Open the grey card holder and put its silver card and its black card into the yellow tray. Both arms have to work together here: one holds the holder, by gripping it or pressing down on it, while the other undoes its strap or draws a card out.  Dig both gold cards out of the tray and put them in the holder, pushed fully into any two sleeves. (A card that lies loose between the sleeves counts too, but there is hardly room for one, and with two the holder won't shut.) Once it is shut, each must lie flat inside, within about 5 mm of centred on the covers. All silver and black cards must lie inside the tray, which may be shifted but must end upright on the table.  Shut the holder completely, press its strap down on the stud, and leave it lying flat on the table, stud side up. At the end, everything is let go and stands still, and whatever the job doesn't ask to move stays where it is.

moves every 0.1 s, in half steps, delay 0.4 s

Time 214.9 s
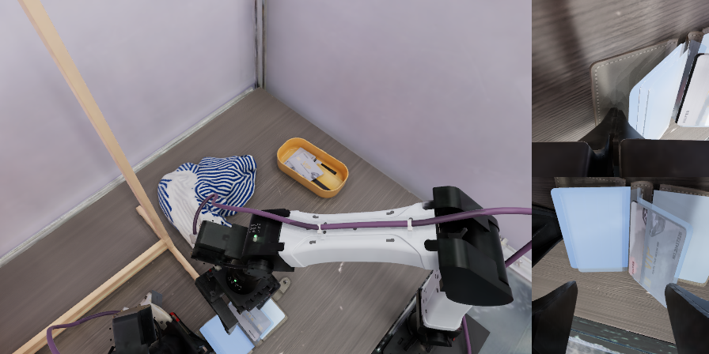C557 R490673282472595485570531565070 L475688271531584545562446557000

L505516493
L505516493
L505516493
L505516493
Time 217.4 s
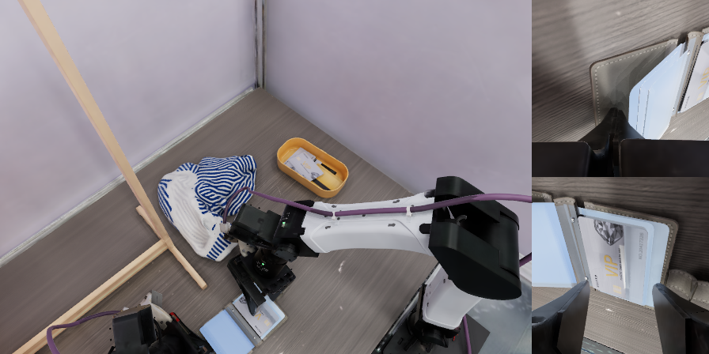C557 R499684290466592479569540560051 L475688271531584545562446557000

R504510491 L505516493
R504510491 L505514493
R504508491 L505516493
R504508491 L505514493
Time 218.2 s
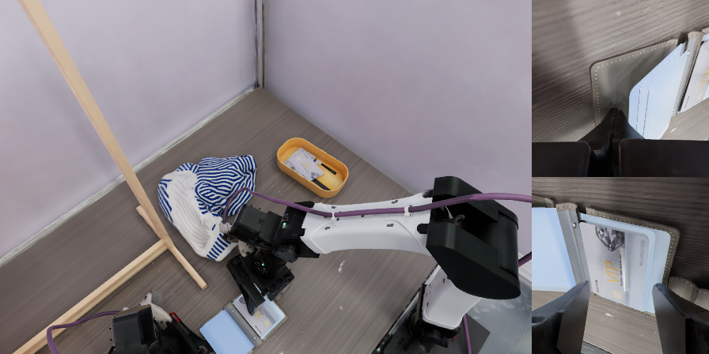C557 R498685290464591479568541561051 L475688271531584545562446557000

L505514493
L505516493
R496500498 L505516493
R493500492 L505516493
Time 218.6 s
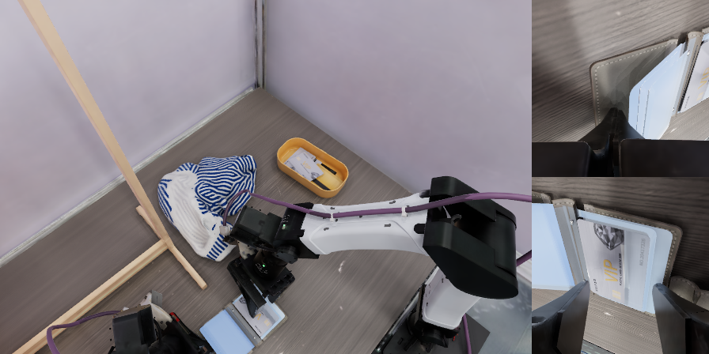C557 R499685289465591477567542561051 L475688271531584545562446557000

R490500490 L505516493
R486498487 L505516493
R485498490 L505516493
R485498490 L505516493
R487498494 L505514493
R488500495 L505516493
R488500495 L505516493
R488498495 L505516493
R488498495 L505514493
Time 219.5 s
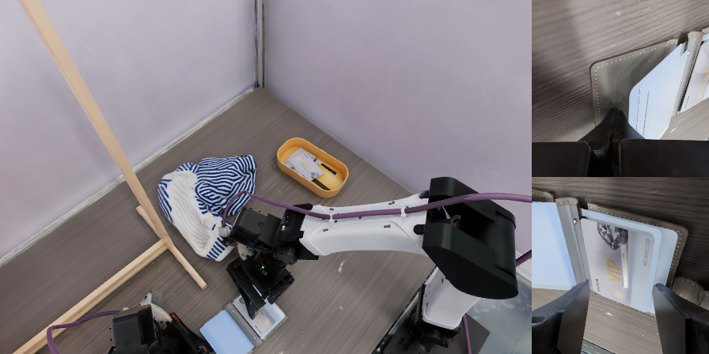C557 R498685289464591477567542561051 L475688271531584545562446557000

R489498497 L505516493
R489498497 L505516493
R491498496 L505516493
R493498500 L505516493
R494498501 L505516493
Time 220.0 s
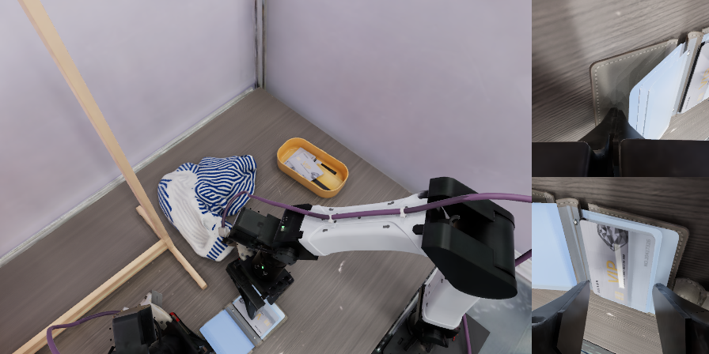C557 R498685288465591477567542561051 L475688271531584545562446557000

R497500502 L505516493
R497498502 L505516493
R497496502 L505516493
R494492501 L505516493
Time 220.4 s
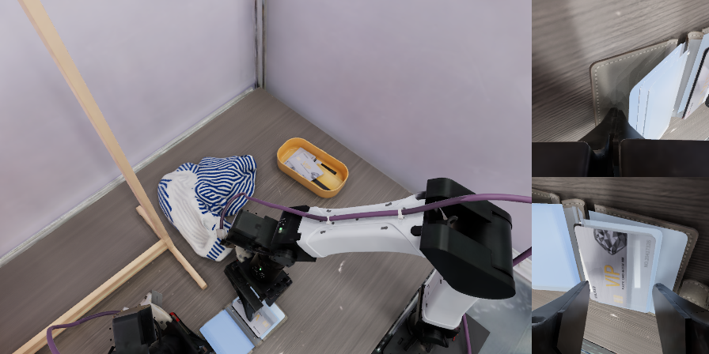C557 R497685288465591477567542561051 L475688271531584545562446557000

R493484500499500505500 L505516493
R492476498496500509500 L505514493
R488468495493500511500 L505516493
R486460492490500515500 L505516493
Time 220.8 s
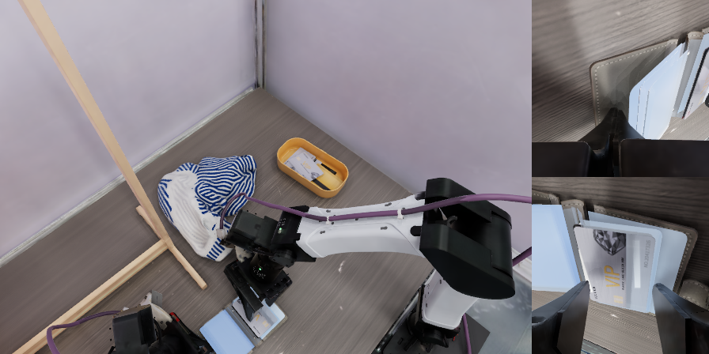C557 R497685288465591477568541561051 L475688271531584545562446557000

R482454489487500517506 L505516493
R478446485486500520506 L505516493
R476442482482500522505 L505516493
R476440482483500523500 L505514493
R472436479482500524500 L505514493
R468434477481498527500 L505516493
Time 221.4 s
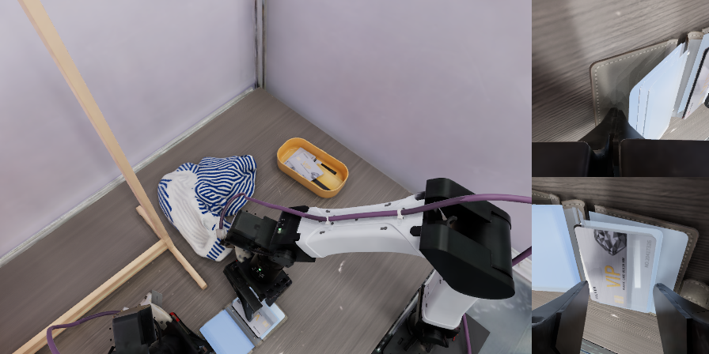C557 R497685287465591477568542561054 L475688271532584545562446557000

R468436477483498526500 L505516493
R468438477482498524500 L505516493
R468440477482498524500 L505516493
R468440477482498524500 L505516493
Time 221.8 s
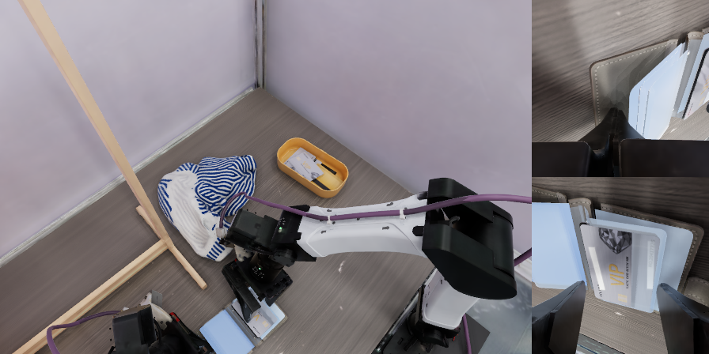C557 R497684287464590476568543559058 L475688271532584545562446557000

R468440477482498524500 L505516493
R470440476482496524500 L505516493
R468440477483496526500 L505516493
R470440476483496526500 L505516493
R470436476482496524500 L505516493
R470432476482496524500 L505514493
R471428478482496524500 L505514493
R471426478483496526500 L505514493
R470424476481496527500 L505516493
R468424477479496528500 L504516491
R467426475479498528500 L505516493
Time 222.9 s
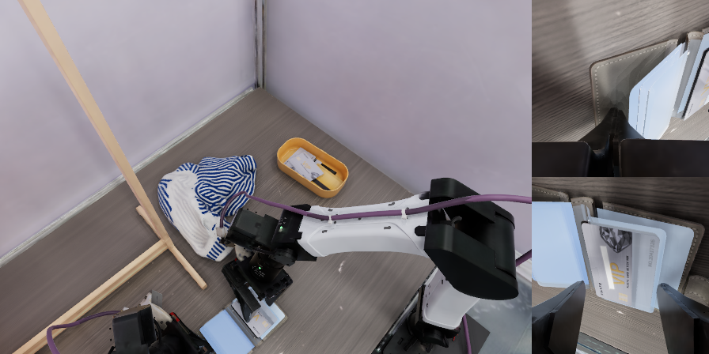C557 R497684287464590476568543559058 L475688271532584545562446557000

R467426475479498528500 L505516493
R467432475481496527500 L504516491
R468436477481496527500 L505516493
R470440476482496524500 L505514493
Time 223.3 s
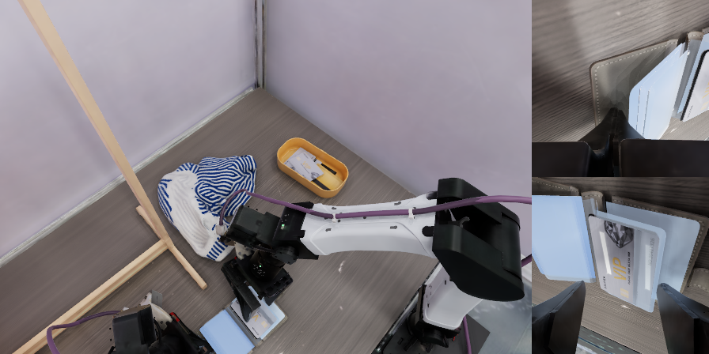C557 R496681287463589475568545559058 L475688271532584545562446557000

R471442478482496524500 L505516493
R471444478484496525500 L505514493
R471444478484496525500 L505516493
R471444478484496525500 L505514493
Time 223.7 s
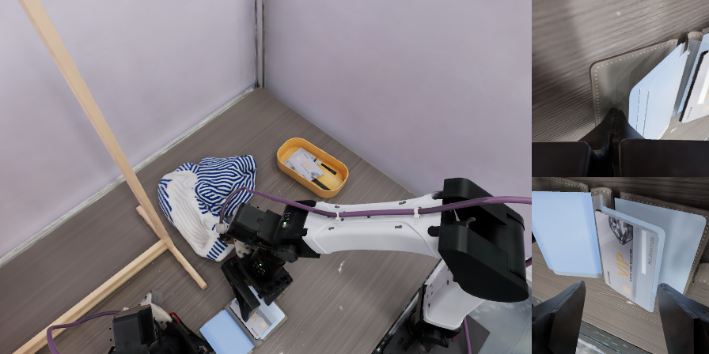C557 R496679286461588474567547558058 L475688271532584545562446557000

R471444478483496523500 L505514493
R471446478483496523500 L505514493
R471446478483496523500 L505514493
R473448481477496532500 L505516493
R477448483471496538500 L505516493
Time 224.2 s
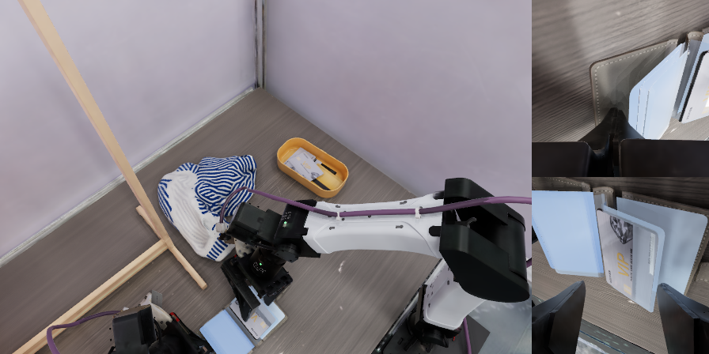C557 R496679286461588474567547557058 L475688271532584545562446557000

R479450484466496545500 L505516493
R480456486465494548500 L505516493
R483458487466494550500 L505514493
R483458487467492551500 L505514493
R483456487468490553500 L505516493
R482452485470490552500 L505516493
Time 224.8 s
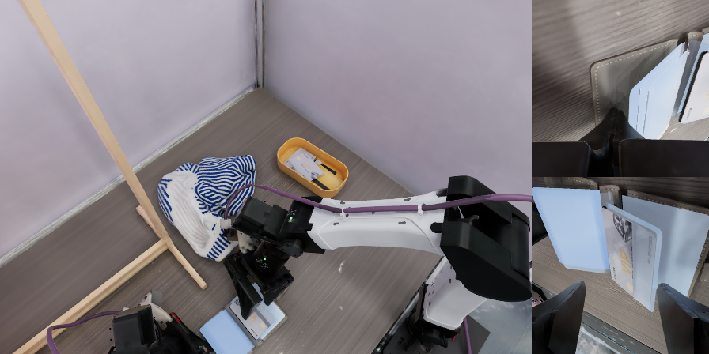C557 R496678287454582467565557551058 L475688271532584545562446557000

R481450483476488546500 L505516493
R480448481482488541500 L505514493
R479448480486488536500 L505514493
R479450480488488532500 L505516493
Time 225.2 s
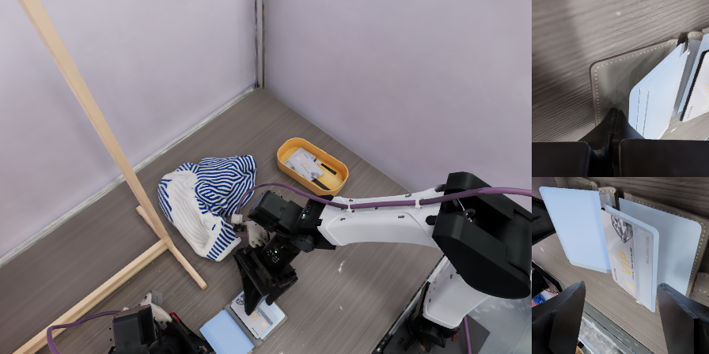C557 R497679288445574460560568543058 L475688271532584545562446557000

R479450480490488531500 L505514493
R479450480490488531500 L505514493
R477450481490488531500 L505516493
R477450481490488531500 L505514493
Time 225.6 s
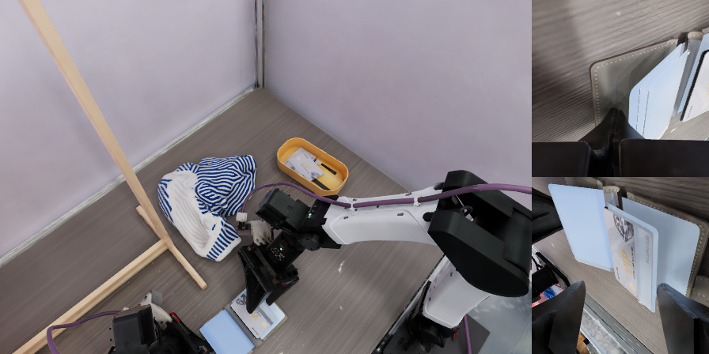C557 R497679288441569458557573539058 L475688271532584545562446557000

R479460480499486522495 L505516493
R480472481505486513495 L505516493
R475468477514486504493 L505516493
R471462473519486496500 L505514493
R467458471523488491493 L505514493
R463456468525488490494 L505516493
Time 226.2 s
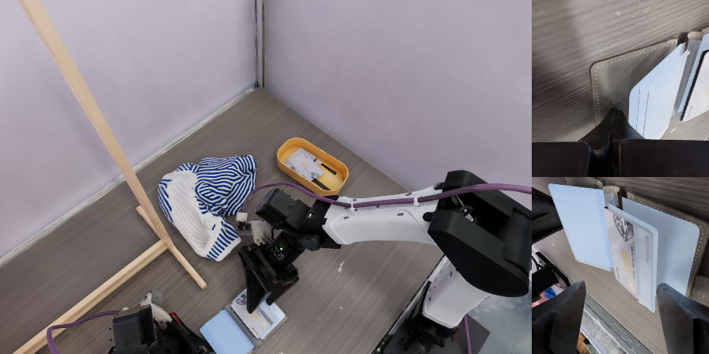C557 R498680288441569458557572540054 L475688271532584545562446557000

R458458464523490491491 L505516493
R455460461518492492494 L505514493
R452466461513494495492 L497490479496498505500
R449476460510496494494 L489464465494496506500
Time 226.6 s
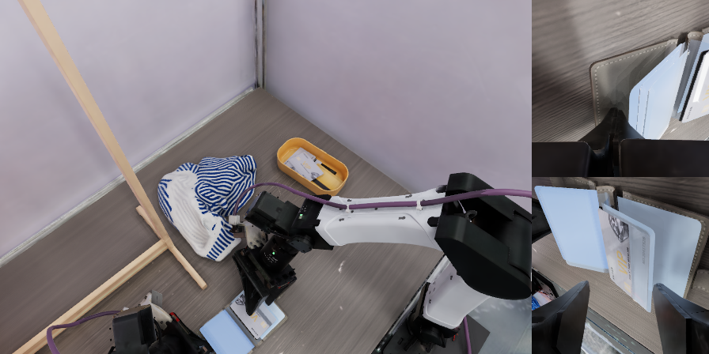C557 R497679288453581466564558550049 L475688271531584545562446557000

R460490470 L489464465494496506500
R472504479506502494495 L472456452489496509500
R485514486507504492500 L460454451488498511500
R483514487507504489500 L453458446486500515500
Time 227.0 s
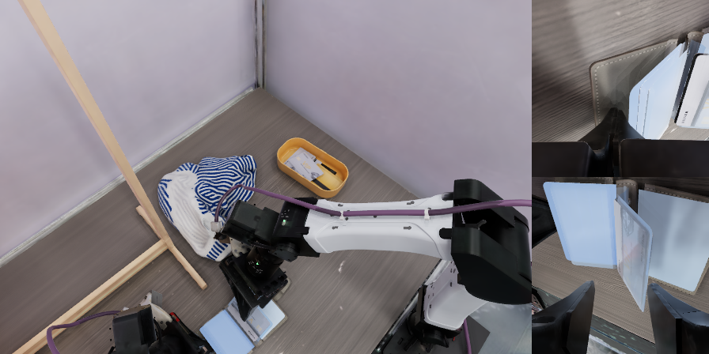C557 R492673283460588473565548559040 L474688270530584545562447557000

R494516494510502490500 L450456453487500514500
R499502505508504493500 L460458467494502513500
R493492504509504495495 L472462484499504510500
R491492496508502493495 L482466492501504506500
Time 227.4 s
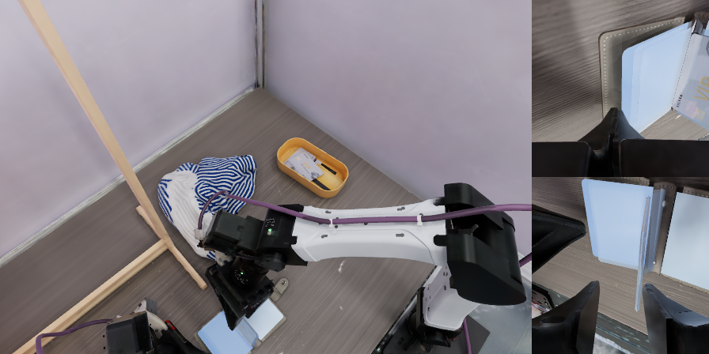C557 R488673279462589474565545561035 L472684264527588540563453562000

R494496494507502492500 L486470499503504505500
R499502494505502493500 L485468502505502504500
R502502496505504493500 L486470504505502504500
R501502497505504493500 L487470505506500503500
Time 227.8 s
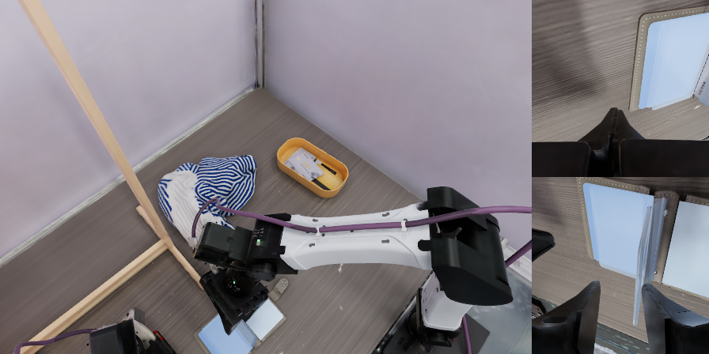C557 R485674278464591478566542562031 L469683260524591535565458564000

R498502497503502494500 L487472505506500503500
R495502496 L493480504
L497490502
R504498502
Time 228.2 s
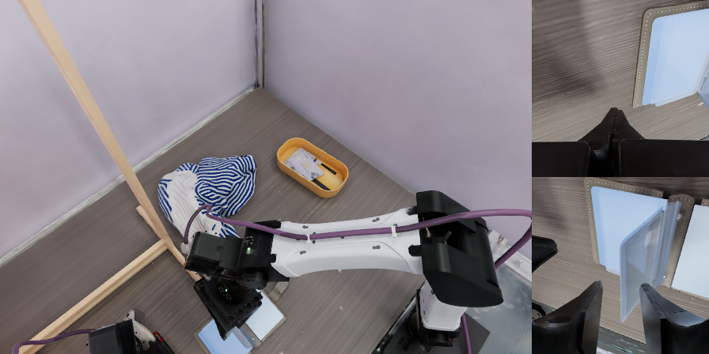C557 R484676276466592480567539563031 L468682259523591535566459563000

R506494503 L502504499
R507492505 L502504499
R507492505 L500504500
R507492505 L500504500
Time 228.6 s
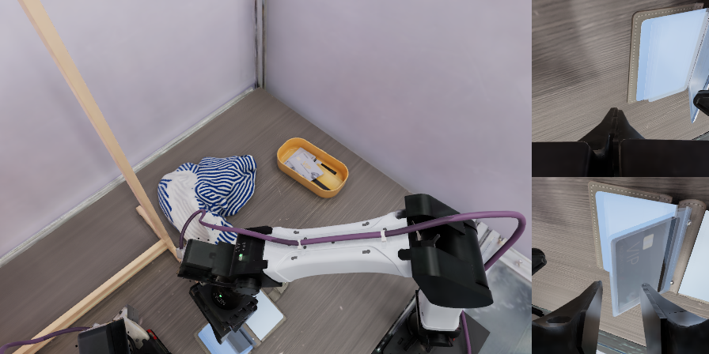C557 R483677275468592480568538563031 L467678260522590537566458562000

R506492506 L500504500
R505492504 L500504500
R502492503 L500504500
R500492504 L500504500
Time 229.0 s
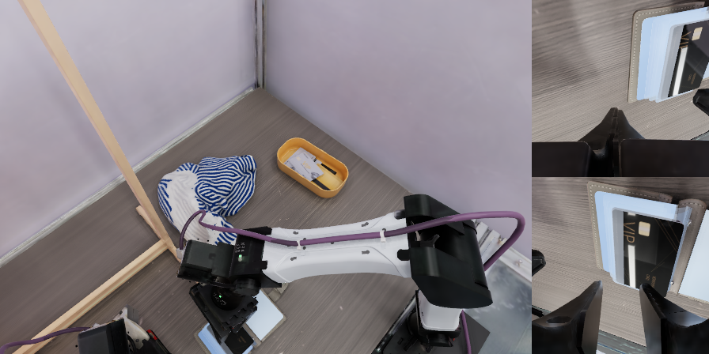C557 R483677275468593480568537563031 L467678260522590537566458562000

R500492504 L500504500
R498492504 L500504500
R498492501 L500504500
R497492499 L500504500
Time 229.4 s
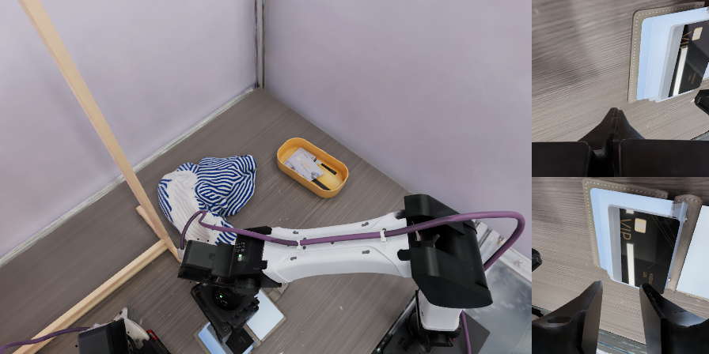C557 R484677275469593480569536563031 L467678260522590537566458562000

R498494501 L500504500
R498494501 L500504500
R498494501
R499496498
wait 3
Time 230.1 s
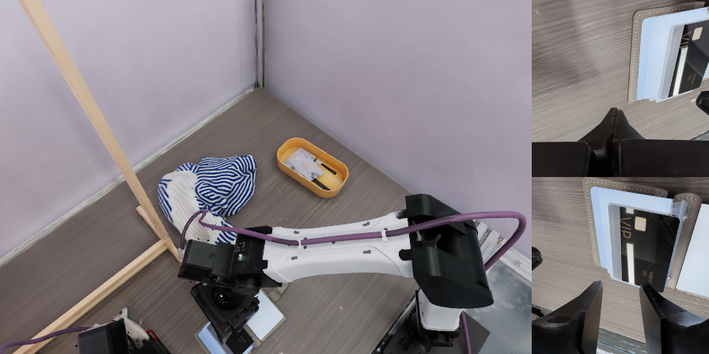C557 R484676275469593480569536563031 L467678260522590537566458562000

hold
R514506517483504526492
R530512531464508551492
R547516545449510571489
R534506552440508588494
R505498536443502597492 L528496528473502518500
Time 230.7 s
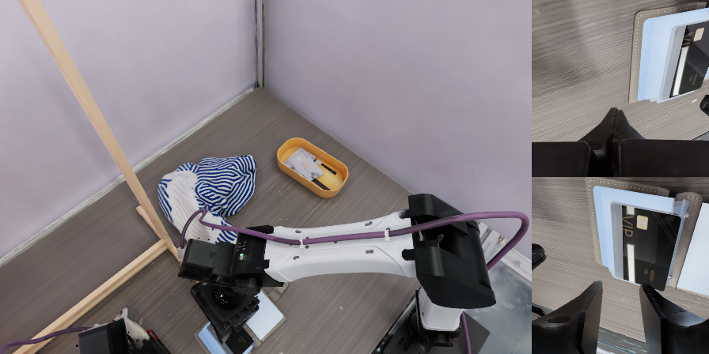C557 R483676275468593480568537563030 L467679260522590537566458562000

R496494521449496599495 L553490555448502534500
R479498496465490576500 L564486571435502544500
R466510478478486554500 L573486550430502547500
R469504474489486534500 L532496488441492534500
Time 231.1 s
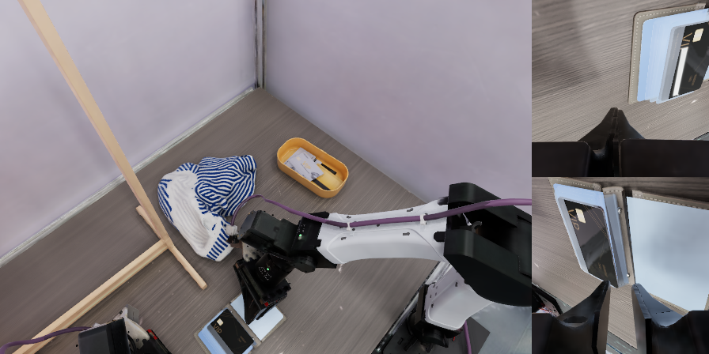C557 R495682284444576468564564543018 L466679260522591536566459563000

R483498478495488524500 L497496455454488524500
R497496479495490515500 L482514441468488516500
R507502480492492507500 L489524460481492511500
R513510479492492502500 L497536479489496509500
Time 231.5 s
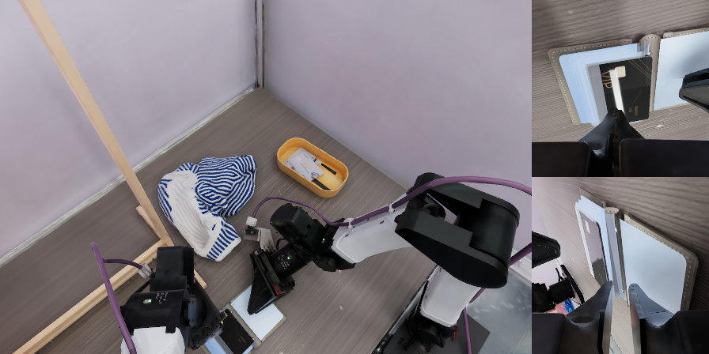C557 R492685287423548459539587529014 L480678280506599515576486563000

R515514478492494498500 L499544482490496506500
R514516480492494498500 L500546484491498505500
R510512485494496497500 L499542487493498504500
R503504494 L500536488495498503500
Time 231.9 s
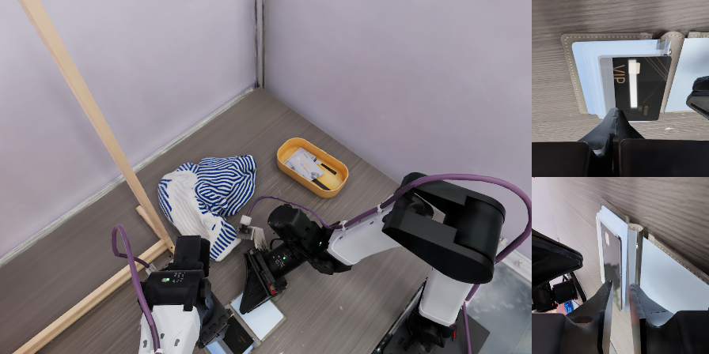C557 R490683287420543459533589531014 L478679275501600505574496567000

L500536488
L500544488
L500554488
L500554488495500503500
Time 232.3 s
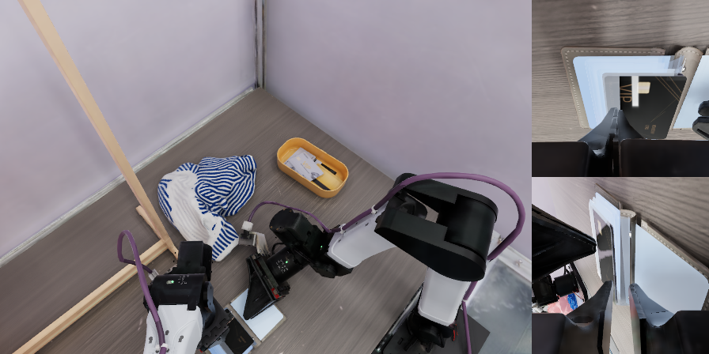C557 R492685284421543455533590528014 L478684274500600503573498568000

L500552488493500504500
L500552488493500504500
L500552488493500504500
L500552488493500504500
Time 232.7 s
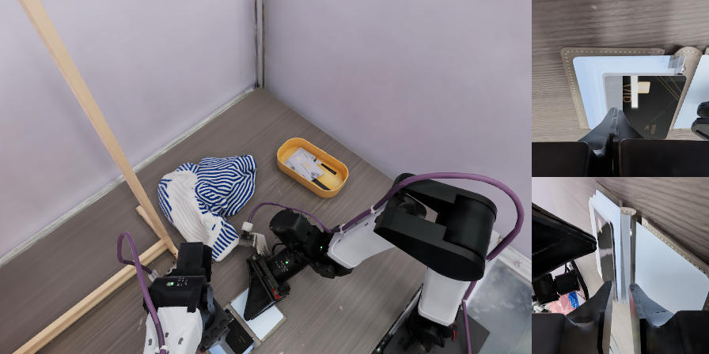C557 R492684284422542455533590528014 L478684274500600504573497568000

L500552488493500504500
L500552488491500505500
L500552488491500505500
R494502497503500498500 L499558487491500505500
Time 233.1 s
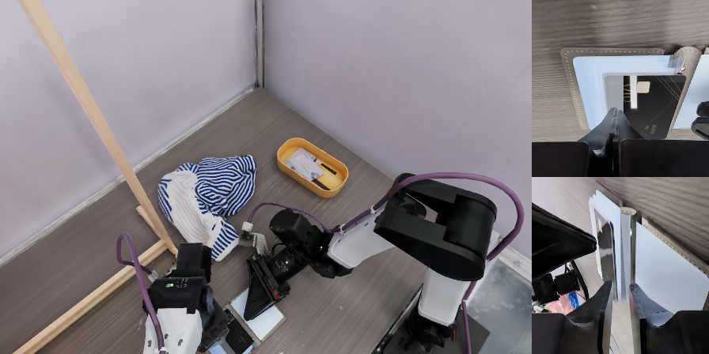C557 R492684284422542455533590528014 L478684274500600505573497568000

R489502493506500499500 L496562486491498505500
R484502488508500498500 L495568484491498505500
R484502496508502498500 L495568484490498503500
R481500504506504499500 L495568484490500503500
R482498508504504500500 L497568483489500504500
R483498507 L497568483489500504500
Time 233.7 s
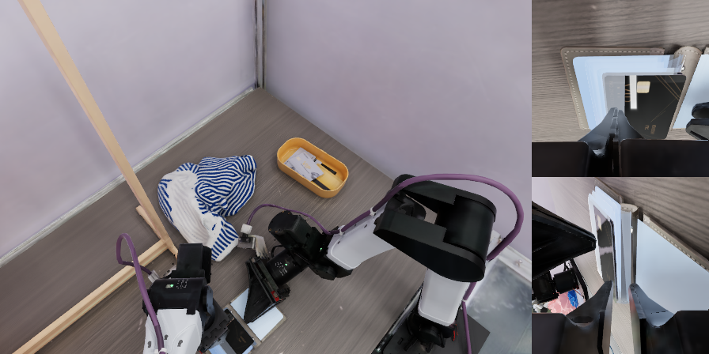C557 R492685282423543454533590529014 L478684274500600505573496568000

R484498505 L497568483490500506500
R486500504 L495568484490500506500
R486502504 L495568484490500506500
R487502505 L495568484489500504500
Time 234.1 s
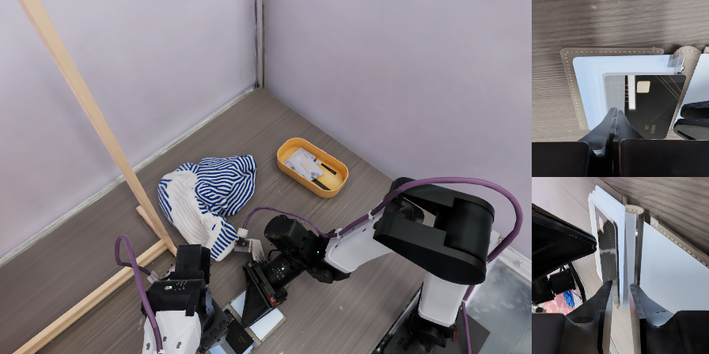C557 R490685281423544454533589530014 L478684274501600506573495568000

R488502507 L495568484489500504500
R489502509503504501500 L497568483489500504500
R488502511503504501500 L497568483490500506500
R489502509 L495568484490500506500
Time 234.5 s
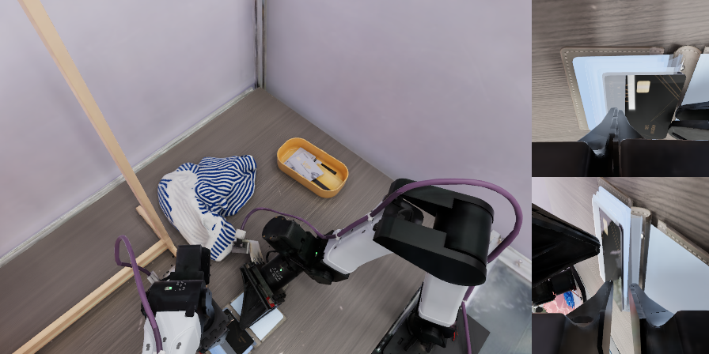C557 R490685280424545453533589531014 L478684274501600506573495568000

R492500507 L497568483488500507500
R496500505 L495568484488500507500
R497498502 L495568484488500507500
L495568484488500507500
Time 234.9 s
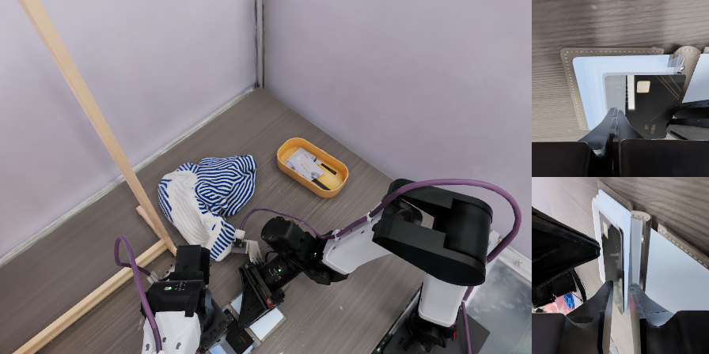C557 R489685280423545454534589531014 L478684274501600506573495568000

L495568484488500507500
L495568484488500507500
L495568484487500505500
L495568484488500507500
